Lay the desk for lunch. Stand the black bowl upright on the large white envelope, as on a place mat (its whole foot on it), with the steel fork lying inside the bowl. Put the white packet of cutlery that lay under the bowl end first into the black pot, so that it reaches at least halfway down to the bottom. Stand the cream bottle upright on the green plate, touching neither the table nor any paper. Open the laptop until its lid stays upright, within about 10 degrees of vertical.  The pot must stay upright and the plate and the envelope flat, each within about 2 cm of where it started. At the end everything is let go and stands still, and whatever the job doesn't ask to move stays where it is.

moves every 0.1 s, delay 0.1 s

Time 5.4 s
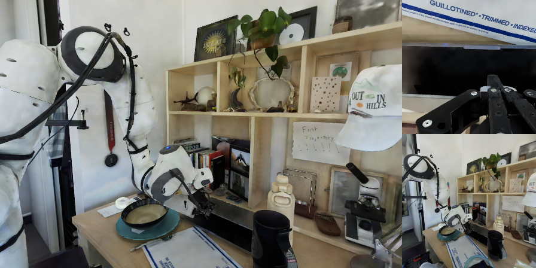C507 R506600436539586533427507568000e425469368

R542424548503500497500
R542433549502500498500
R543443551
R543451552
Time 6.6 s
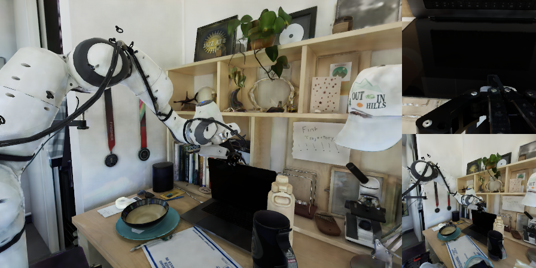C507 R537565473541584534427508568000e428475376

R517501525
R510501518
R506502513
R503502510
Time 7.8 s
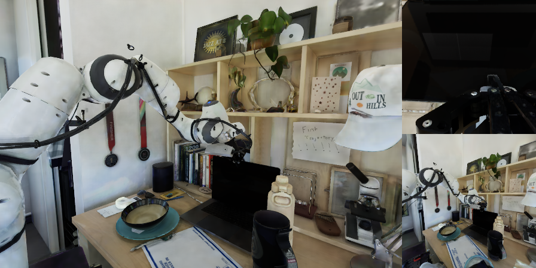C507 R542566479541584535427507569000e432481381

R499500498
R499500498
R499500497
R499500497
R499500497
R499500497
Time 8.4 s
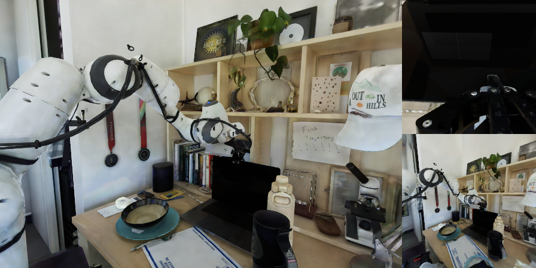C507 R542566479541584535427507568000e432481381

R499500497
R499500497
R499500498
R499500498
R498500498
R498500498
R498500498
R491501490499500502500
R483502481497500504500
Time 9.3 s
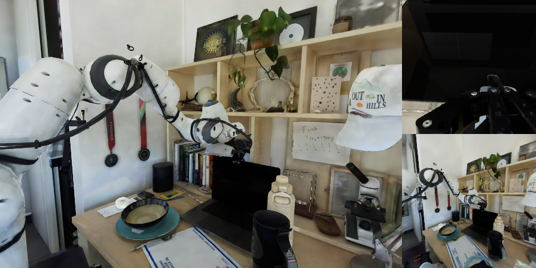C507 R542566479541584535427507568000e432480380

R468504465494500508500
R455504452492500512500
R441506440490500515500
R430508434488500516500
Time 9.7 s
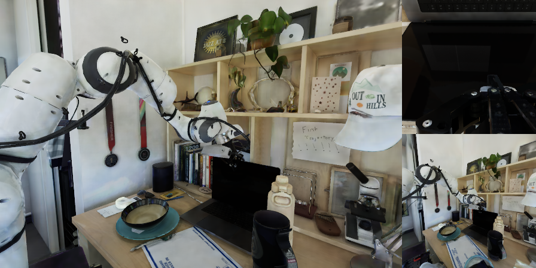C507 R533569469533590528427505568000e428475376

R422513434490503515514
R418517437492506513506
R414523442494508511508
R413526446494510510500
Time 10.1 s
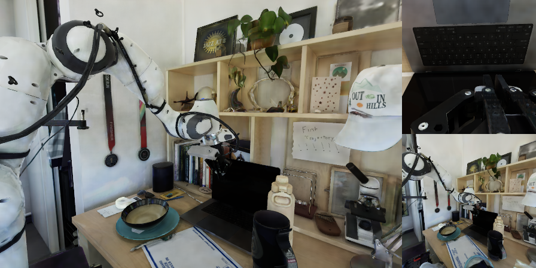C507 R512575452519596519428501570007e419466367

R413527448494511510509
R416527449494511508505
R418526450494511508509
R420525451494511507505
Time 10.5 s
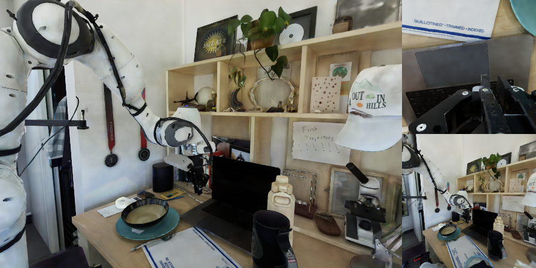C507 R487586437508599511435497576016e411460358

R422525452494512507510
R423525454495512506506
R426529457496511505507
R430532460497510504500
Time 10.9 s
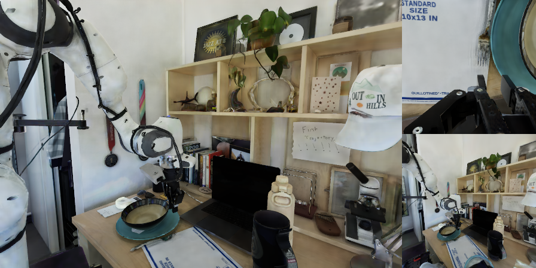C507 R463596423498600503444497583026e404457352

R439533467500508503500
R447534473502507502500
R459529480503506501500
R467525485503505500500
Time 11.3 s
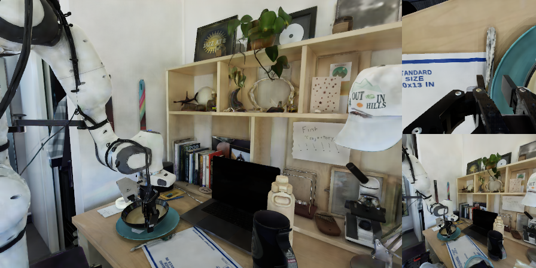C507 R447607413493600501448496585028e401457349

R478517492502504499500
R486512497502503499500
R495506502502502498500
R500503506
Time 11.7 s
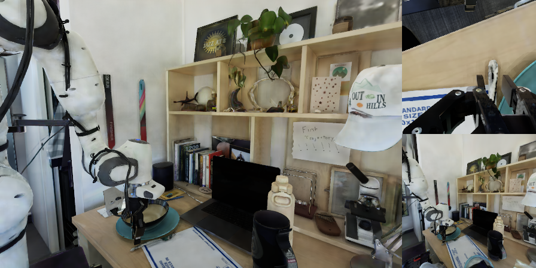C507 R438613407492600502452494588028e401457350

R503501507
R504501508
R504501507
R503501507
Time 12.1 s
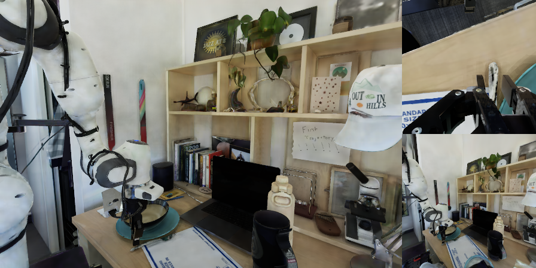C507 R438613407492600503452494588028e401457350

R503501506
R502501504
R502501502
R502501501
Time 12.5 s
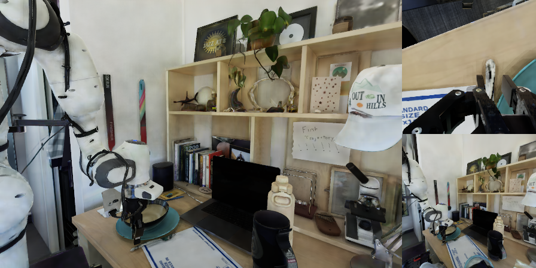C507 R438613409494600504451494587028e401457351

R502500501
R502500501
R502499501
hold
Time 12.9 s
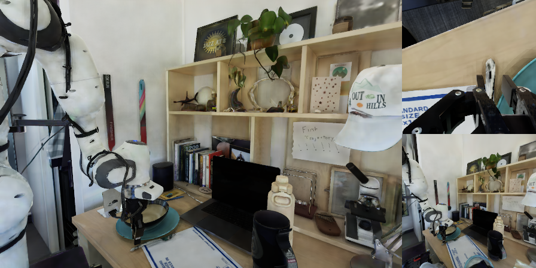C507 R439613409494600504452494588028e401457351

hold
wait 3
R499507501
R499514502499502501500
R499518503
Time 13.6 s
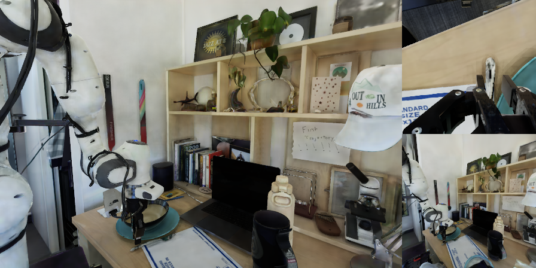C507 R439614409494600504453494588028e401457352

R500520504
R500519504
R500517504
R501515503
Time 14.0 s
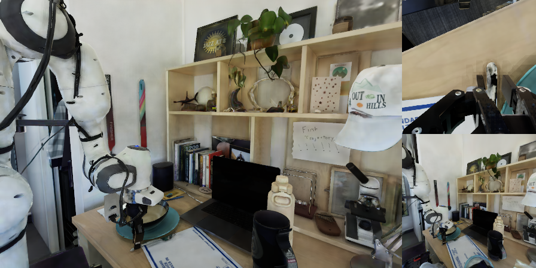C507 R438619409493600503456494590028e405459358

R501512502501497499500
R502508502501497499500
R502505501501497499500
R502502501
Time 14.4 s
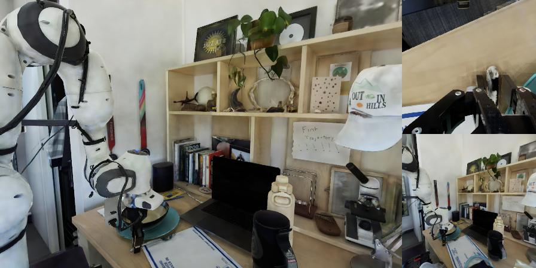C507 R438622410493600503455494589028e407460362

R500500500500500500500
hold
hold
hold
R500500500500500500472
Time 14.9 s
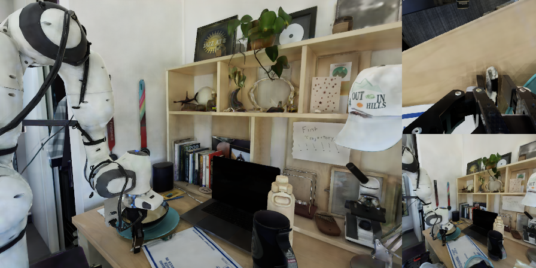C507 R438622410493600503455494589028e407460362

R500499500500500500472
R500499500500500500475
R500497498500500500484
R502495494500500500485
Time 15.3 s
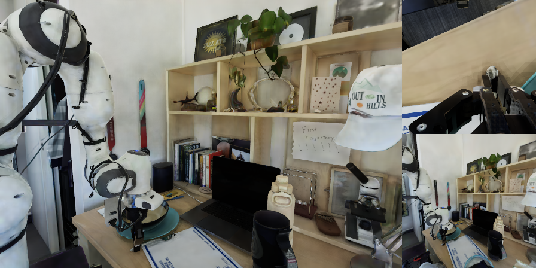C507 R438622410493600503456494589015e407460362

R504494490500500500485
R505488488500500500485
R505483487
R502469489
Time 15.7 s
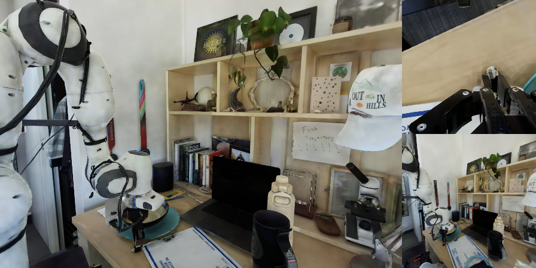C507 R440622409493600503457495590015e406460360

R500456491
R497444493
R495436494
R494440495
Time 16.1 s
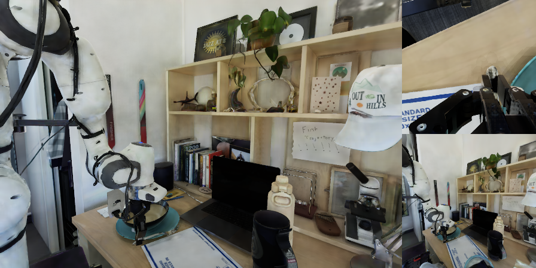C507 R441611410492600502456495590015e401457351

R493447495
R492462494
R493475493
R494486491
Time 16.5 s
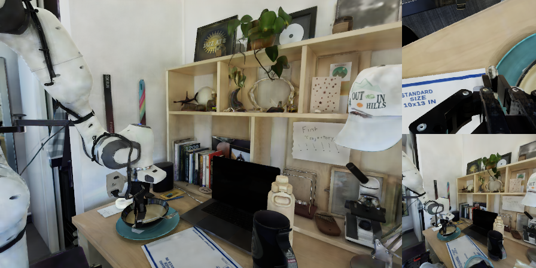C507 R440598411492600504456493590015e393455339

R495493491
R496496491
R496496491
R497496492
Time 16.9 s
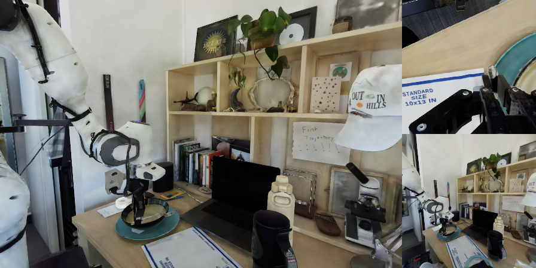C507 R439598411492600504456493590015e391455336

R497496492
R497496494
R498496495
R499497497
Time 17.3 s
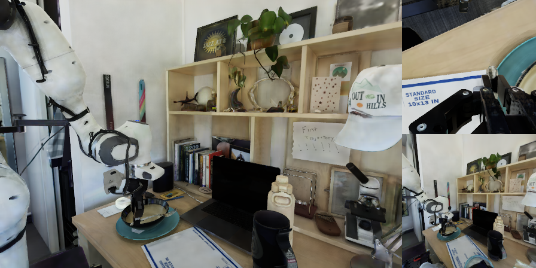C507 R439597409493600503456494589015e390455335

R500498499
hold
hold
hold
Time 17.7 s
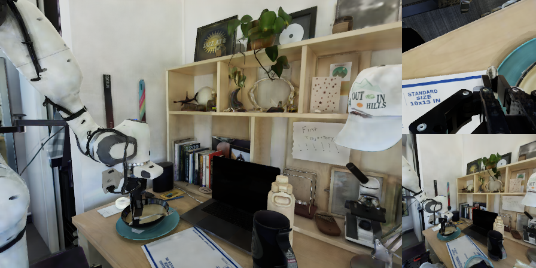C507 R439596408493600503456494589015e389455334

R500502501
R500502501
R500502501
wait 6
R501500502
R501499502
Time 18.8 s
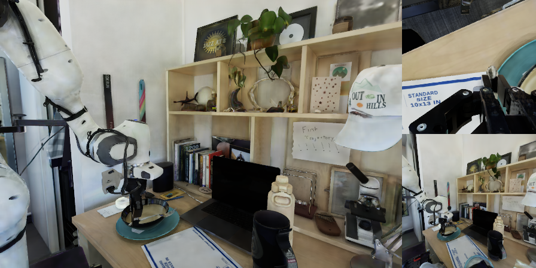C507 R438597408493600502456495589015e389455334

R502499502
R502499502
R501499502
hold
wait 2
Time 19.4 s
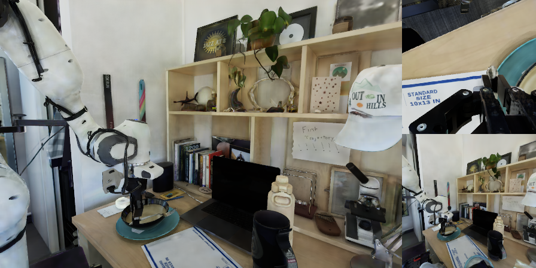C507 R439596409493600503455495589015e390455335

hold
R496500509499495501490
R492500518498490502490
R484500533496481504490
R478500543495474506490
R476502548494470507490
R477504549493469507490
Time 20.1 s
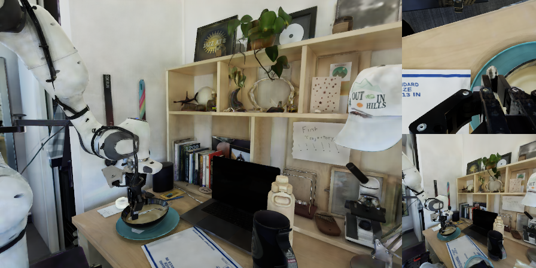C507 R433595419491600498438496579015e393455341

R481509541494473507490
R486513533495478506490
R491520521496483505490
R495524512496486504490
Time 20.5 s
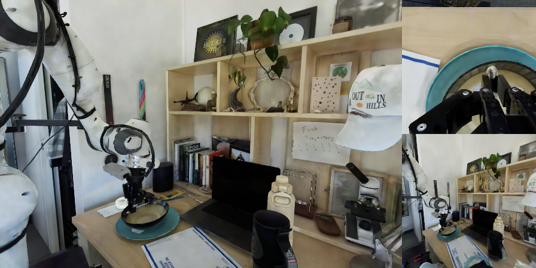C507 R427598430488599491422496563015e398457353

R497523506497490503490
R499520504498492502490
R501516504500494501490
R502513503501495500490
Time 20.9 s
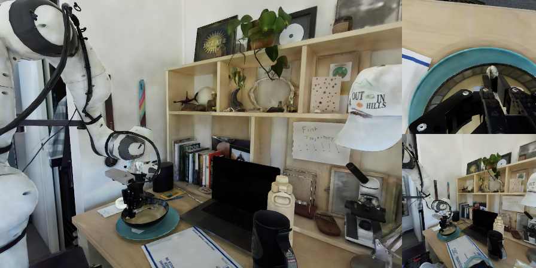C507 R426605431486598486419496558015e401459360

R502508503501496500490
R501504502501497500490
R501501502501497500490
R501501501501497500490
